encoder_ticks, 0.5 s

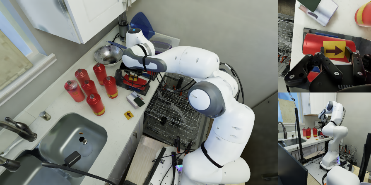R joints 24 28 41 -90 -17 112 56, 571 -355 142, 2 4 -100, 97 22 3, 55. Camera 249 197 878, 25 -50 -83, -89 -45 0
2323,2366,2511,1023,1856,3325,2685,55

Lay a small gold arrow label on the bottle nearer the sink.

2367,2423,2465,1082,1834,3322,2805,40
